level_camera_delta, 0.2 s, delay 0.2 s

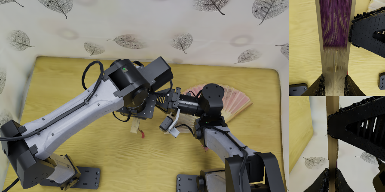R 17 692 259, -97 6 22, -7 -100 -2, 10. L -18 687 211, 5 100 3, 97 -4 -22, 22. Camera 876, 0 93 36, 100 0 0

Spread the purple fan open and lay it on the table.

R500501499499500500490 L501499500500500500518
